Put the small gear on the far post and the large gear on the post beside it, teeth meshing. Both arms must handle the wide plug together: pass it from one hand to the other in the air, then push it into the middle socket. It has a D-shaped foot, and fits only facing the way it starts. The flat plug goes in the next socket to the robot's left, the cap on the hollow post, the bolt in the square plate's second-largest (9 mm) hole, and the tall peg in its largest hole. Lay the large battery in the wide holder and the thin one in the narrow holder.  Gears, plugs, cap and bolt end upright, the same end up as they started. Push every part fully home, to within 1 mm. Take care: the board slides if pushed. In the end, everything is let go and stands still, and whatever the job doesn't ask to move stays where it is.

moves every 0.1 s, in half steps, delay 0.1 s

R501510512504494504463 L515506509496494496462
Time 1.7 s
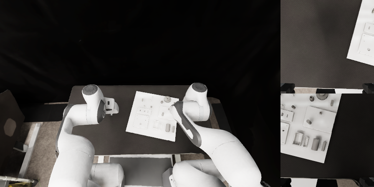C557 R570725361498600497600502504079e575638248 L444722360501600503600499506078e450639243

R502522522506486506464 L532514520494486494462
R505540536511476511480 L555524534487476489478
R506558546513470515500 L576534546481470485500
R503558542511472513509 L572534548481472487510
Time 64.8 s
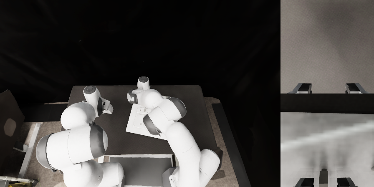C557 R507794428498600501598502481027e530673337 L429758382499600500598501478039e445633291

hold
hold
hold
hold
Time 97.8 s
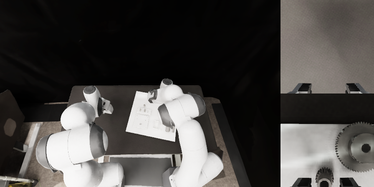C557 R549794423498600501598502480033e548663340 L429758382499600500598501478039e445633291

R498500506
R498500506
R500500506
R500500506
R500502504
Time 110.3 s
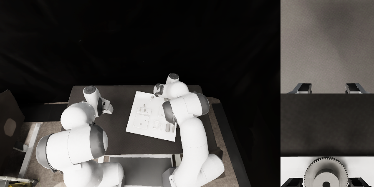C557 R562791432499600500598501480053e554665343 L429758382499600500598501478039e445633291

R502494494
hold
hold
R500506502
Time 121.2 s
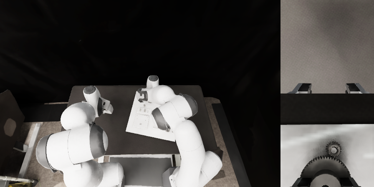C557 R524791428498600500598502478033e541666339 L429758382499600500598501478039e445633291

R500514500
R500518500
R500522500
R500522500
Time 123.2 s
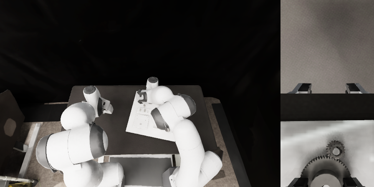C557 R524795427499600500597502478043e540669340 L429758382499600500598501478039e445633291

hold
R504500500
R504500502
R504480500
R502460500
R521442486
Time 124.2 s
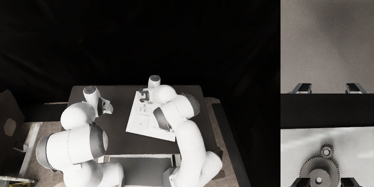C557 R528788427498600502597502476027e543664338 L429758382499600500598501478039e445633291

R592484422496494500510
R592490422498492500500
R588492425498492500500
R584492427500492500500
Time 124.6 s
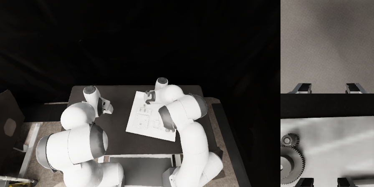C557 R541788419499600501597501476028e548658335 L429758382499600500598501478039e445633291

R575490432500492502500
R565488437500492502500
R554488444500494502500
R535486457500494502500
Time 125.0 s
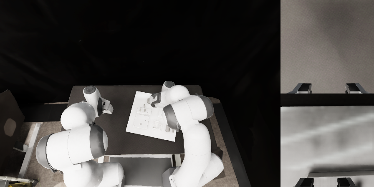C557 R552789413499600501597501477028e553655333 L429758382499600500598501478039e445633291

R527488462500494502500
R523490466498494502500
R523492466498494502500
R526492468
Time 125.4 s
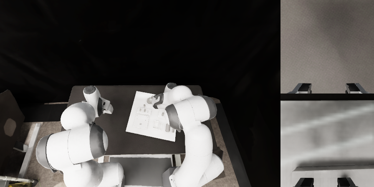C557 R556789410500600501597501478028e555653332 L429758382499600500598501478039e445633291

R524492470
R522492470
R520492470
R518492470
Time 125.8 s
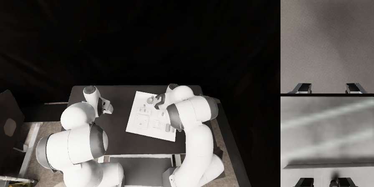C557 R559789408500600500598500478028e556653332 L429758382499600500598501478039e445633291

R512490475
R508488477
R504488480
R503488482
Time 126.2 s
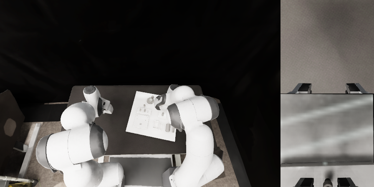C557 R561789407500600500598500478028e556652332 L429758382499600500598501478039e445633291

R503490482
R503490482
R503490484
R501492488
R502494494
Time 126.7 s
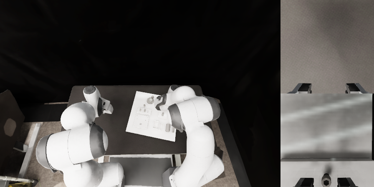C557 R561788405499600500598501480028e557651331 L429758382499600500598501478039e445633291

hold
hold
R500504502
R500504502
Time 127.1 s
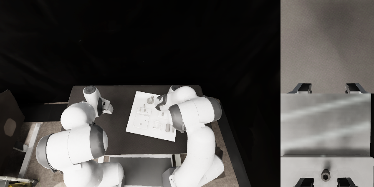C557 R561788404498600500598502480028e557650330 L429758382499600500598501478039e445633291

R500504502
R500504502
R500504502
R500504502
R500504502
R500504502
R500504502
R500504502
R500502504
hold
hold
R498500504
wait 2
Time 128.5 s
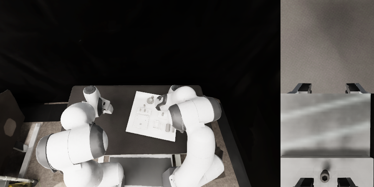C557 R561788404498600500598502480028e557651330 L429758382499600500598501478039e445633291

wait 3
R500508500
R500512500
R500518500
R500520500
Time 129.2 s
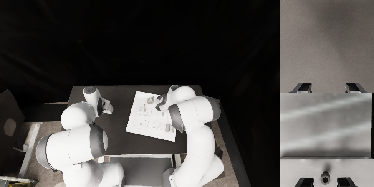C557 R561789405499600500598501480028e557651331 L429758382499600500598501478039e445633291

R498522502
R496522502
R494518502
R494512502
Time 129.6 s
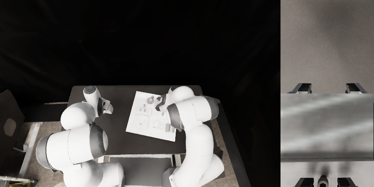C557 R562792404500600500598500479028e556653332 L429758382499600500598501478039e445633291

R494506502
R496502502
R496500500
hold
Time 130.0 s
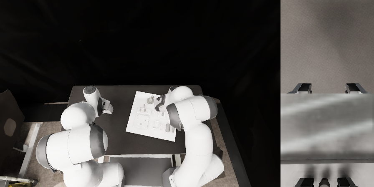C557 R561793405500600500598500479028e556654333 L429758382499600500598501478039e445633291

hold
hold
hold
hold
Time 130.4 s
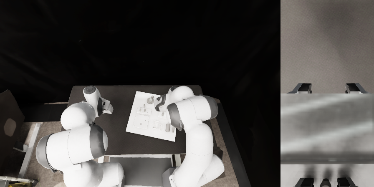C557 R561793405499600500598501480028e556654334 L429758382499600500598501478039e445633291

hold
hold
R498500500502500500484
R500502500502500500484
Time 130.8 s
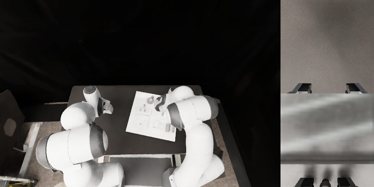C557 R561793405499600500598501480023e556654334 L429758382499600500598501478039e445633291

R500502500500500500491
hold
R500502498500500500489
R500502498500500500490
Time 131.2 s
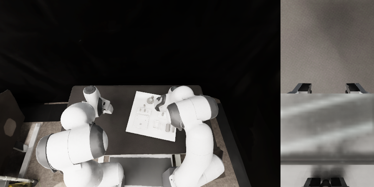C557 R561793405498600501598502480012e557654334 L429758382499600500598501478039e445633291

R500502498500500500490
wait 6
R500498500
R500494500
R500488500
R500482500
R500476500
R500468500
R500460500
R500452500
R485442493
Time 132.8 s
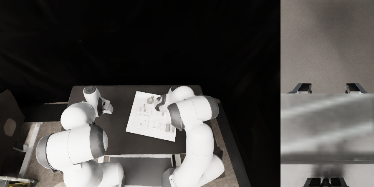C557 R561792405498600501598502480012e557653333 L429758382499600500598501478039e445633291

R471434486
R446440472
R422450458
R415462447
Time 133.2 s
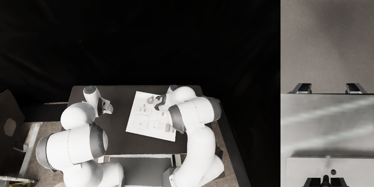C557 R556786405497600502598503481012e556650329 L429758382499600500598501478039e445633291

R442474454496504496490
R446480456498504496490
R444482458498504496490
R434484455498504496490
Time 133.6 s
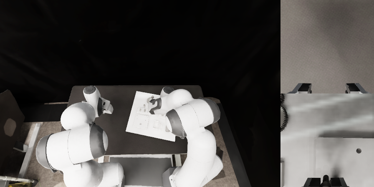C557 R545784399497600501598504482012e553647324 L429758382499600500598501478039e445633291

R445484462
R437484461
R433486459
R424486454
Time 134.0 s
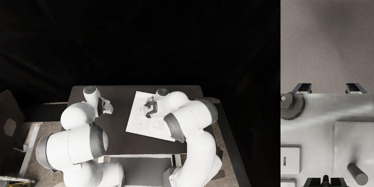C557 R535784394497600500598503481012e550646321 L429758382499600500598501478039e445633291

R439486463
R439492463
R443496464
R445498466
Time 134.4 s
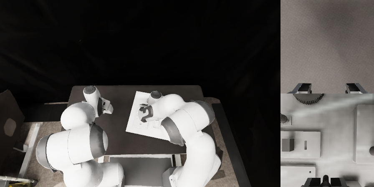C557 R524784388497600500598503481012e547646318 L429758382499600500598501478039e445633291

R449500470
R468500478
R479508486502504496490
R487514491502504496490
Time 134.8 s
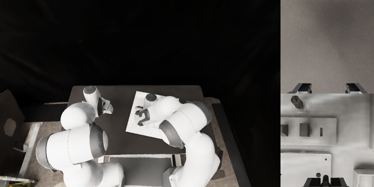C557 R517784384496600500598504481012e545646317 L429758382499600500598501478039e445633291

R489518493502504496490
R490520495502504496490
R488520495
R488520497
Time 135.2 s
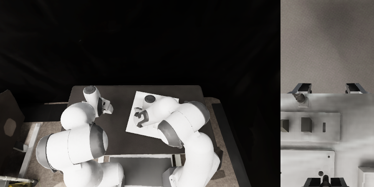C557 R515786383497600500598503482012e544647317 L429758382499600500598501478039e445633291

R486518497
R486518499
R488512501
R490508505
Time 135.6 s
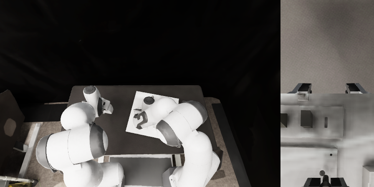C557 R514789381497600500598503482012e542648318 L429758382499600500598501478039e445633291

R493504507
R493502507
R493500507
R493500507
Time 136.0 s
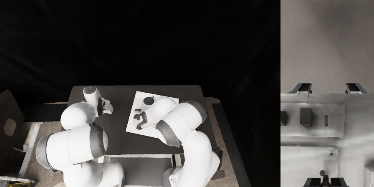C557 R514789381497600500598503482012e542648319 L429758382499600500598501478039e445633291

R493500507
R496502504
hold
R504500502
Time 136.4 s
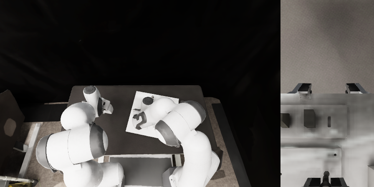C557 R512789382497600501598503480012e541649319 L429758382499600500598501478039e445633291

R504500502
R504498502
hold
hold
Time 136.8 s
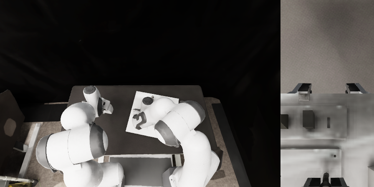C557 R513790382498600501598502479012e541649319 L429758382499600500598501478039e445633291

hold
hold
hold
R500500498496500500490
R500504498492500503490
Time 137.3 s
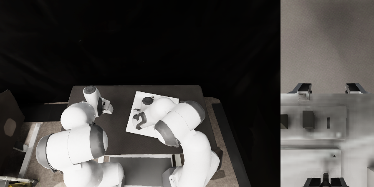C557 R513790382498600501598502480012e541649319 L429758382499600500598501478039e445633291

R500504498492500503490
R500504500494500502490
R498504502
R498504500
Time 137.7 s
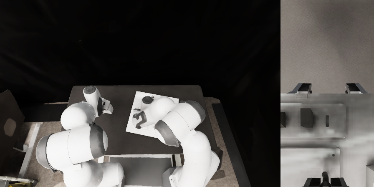C557 R513790382499600498598501479012e541649319 L429758382499600500598501478039e445633291

R498506500
R498506500
R498506500
R498504502
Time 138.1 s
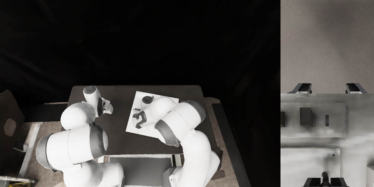C557 R513790382499600498598501479012e541649320 L429758382499600500598501478039e445633291

R498504502
hold
hold
hold
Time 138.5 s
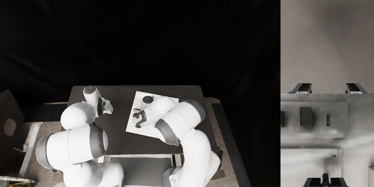C557 R513791382498600497598502480012e541650320 L429758382499600500598501478039e445633291

R500502500
hold
hold
hold
R500502500
R500504500
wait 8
R502494498
R502484496
R502478496
R502474496
R502476496
R502480496
R502484496
R502488496
R502488496
R502488496
R502488496
R502488496
R502488496
R502488496
R502490496
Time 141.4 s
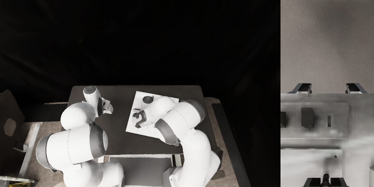C557 R513791382497600497598502480012e541650320 L429758382499600500598501478039e445633291

R502490496
R504494494
R504496496
R504498498
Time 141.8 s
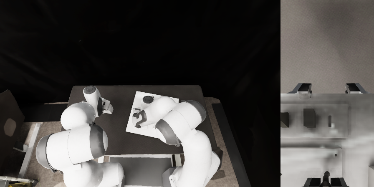C557 R512789382497600498598503480012e542649320 L429758382499600500598501478039e445633291

hold
hold
hold
hold
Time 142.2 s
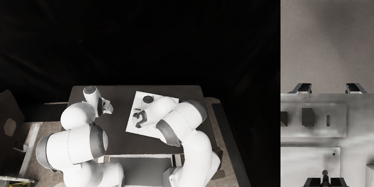C557 R513789382497600497598502480012e542649319 L429758382499600500598501478039e445633291

hold
R498506502506500500490
R498510504512500497490
R500510504512500497490
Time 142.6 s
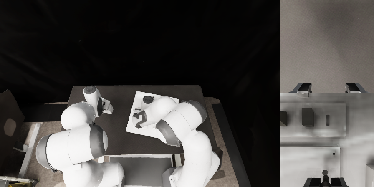C557 R513789382498600498598502480012e542649319 L429758382499600500598501478039e445633291

R500512504510500499490
R500512504506500500490
R500512506
R501510508
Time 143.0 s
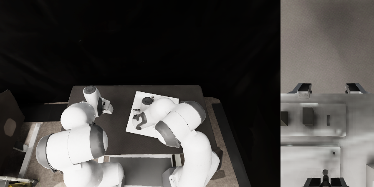C557 R513789381499600500598501480012e541649318 L429758382499600500598501478039e445633291

R501512508
R500512506
R500510504
R500508502
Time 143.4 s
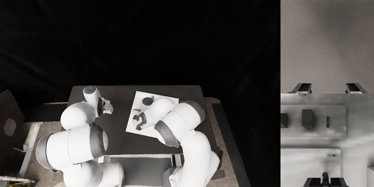C557 R513790382499600502598502480012e540649319 L429758382499600500598501478039e445633291

R498504502
R496502502
R496502500
R496502500
R496504500
R496504500
R496504502
R496504500
R498506500
R498506500
R498506500
R498506500
R500506500
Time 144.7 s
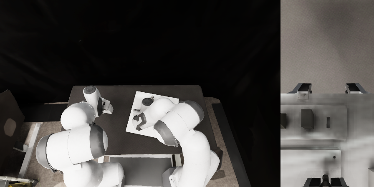C557 R513791382499600502598502480012e540650319 L429758382499600500598501478039e445633291

hold
hold
R500492500
R500490500
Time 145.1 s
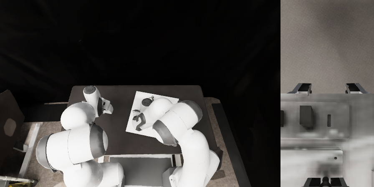C557 R513793382499600502598501480012e539651320 L429758382499600500598501478039e445633291

R500492500
R502492500
R502492500
R502492500
R500492500
R500492500
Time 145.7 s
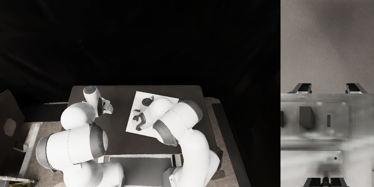C557 R513793382499600502598501480012e539651320 L429758382499600500598501478039e445633291

R502498498
R502506498
R502512498
R502518498
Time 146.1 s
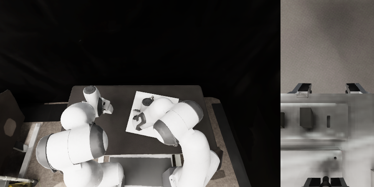C557 R513792382499600502598502479012e540650320 L429758382499600500598501478039e445633291

R504524496
R504524496
R504530494
R506534494
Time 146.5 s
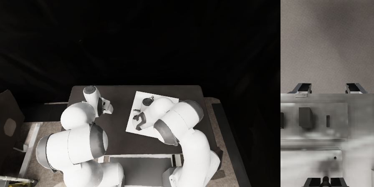C557 R513792382498600502598502478012e540651321 L429758382499600500598501478039e445633291

R506534494
R505536492
R505538490
R505540490
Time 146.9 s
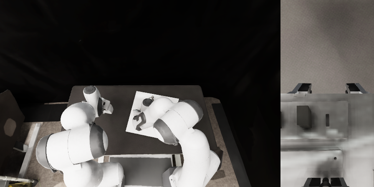C557 R513793382498600502597503478012e540651321 L429758382499600500598501478039e445633291

R500500500500500500490
hold
hold
hold
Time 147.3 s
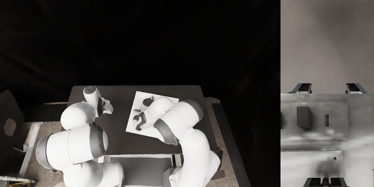C557 R513793382497600503597503477012e540651321 L429758382499600500598501478039e445633291

hold
R500504500
R500506500
R500506500
R500508498
R500510500
R500512500
R500512500
R500512500
R500512500
R500512500
R500512500
R500510500
R500510500
R500510500
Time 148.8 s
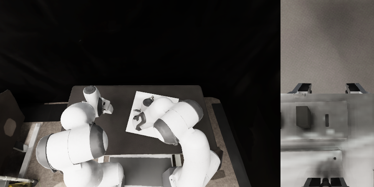C557 R513793382497600503597503477012e540651321 L429758382499600500598501478039e445633291

R500510500500500500514
R500510500500500500514
R500510500500500500514
R498506500
